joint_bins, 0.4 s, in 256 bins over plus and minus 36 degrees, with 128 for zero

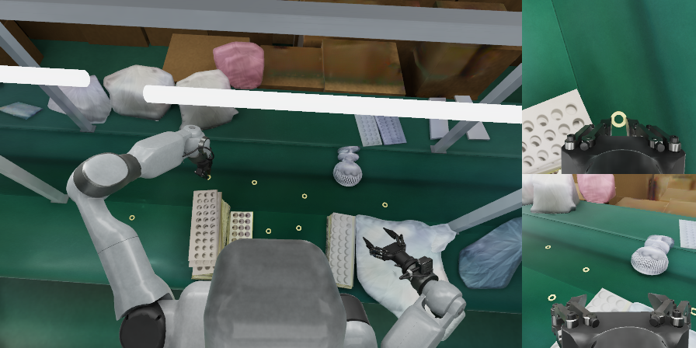R joints 83 -73 -86 116 5 -29 -80, 295 -447 223, 75 33 -57, 40 -91 -1, 89. L joints 132 63 -68 -76 142 -9 -55, 548 204 169, 0 0 -100, 94 -33 0, 22. Camera 28 -21 1280, 43 0 -90, 1 -100 1

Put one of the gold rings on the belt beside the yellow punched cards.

128 128 128 128 128 128 128 255 130 130 124 129 130 127 126 43
